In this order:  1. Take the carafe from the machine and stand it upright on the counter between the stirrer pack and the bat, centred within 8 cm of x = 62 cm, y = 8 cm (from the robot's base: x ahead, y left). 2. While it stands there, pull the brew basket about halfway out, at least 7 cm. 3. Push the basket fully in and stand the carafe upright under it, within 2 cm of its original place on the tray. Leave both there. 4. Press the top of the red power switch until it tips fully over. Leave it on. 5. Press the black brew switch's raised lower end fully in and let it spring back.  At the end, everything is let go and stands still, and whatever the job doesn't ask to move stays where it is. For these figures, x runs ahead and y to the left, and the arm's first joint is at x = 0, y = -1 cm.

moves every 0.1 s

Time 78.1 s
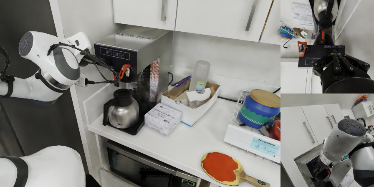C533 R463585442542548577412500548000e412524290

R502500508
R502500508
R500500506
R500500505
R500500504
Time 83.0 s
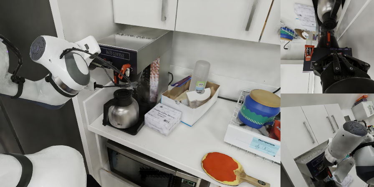C533 R470587439541549577412500547001e415521292

R482487464500501499524
R486491464499502499521
R489492462499502499540
R494491463500503499540
R497490464500504499540
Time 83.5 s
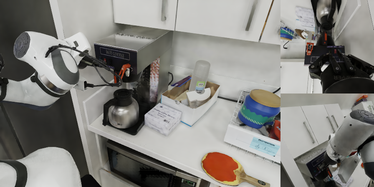C533 R463583432539550578411500545034e415520281

R498491466500504499533
R499493471500504499525
R500494473500504499540
R502494475500503499531
R502494476501503499522
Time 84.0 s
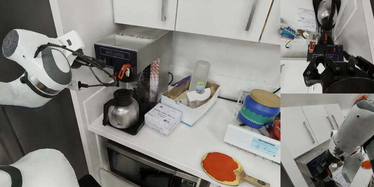C533 R460581428540550577411500545074e415521274

R502495476501503500513
R501495476500503500505
R501495476500504500500
R502496478500503500500
R503497480500503500500
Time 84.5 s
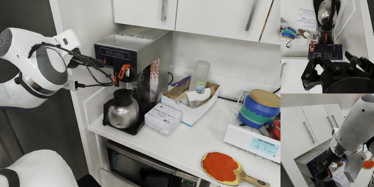C533 R459579425540549577411501545087e415522270

R505499482500503500500
R505499483500503500500
R505500484500503500500
R505499484500503501500
R503499486
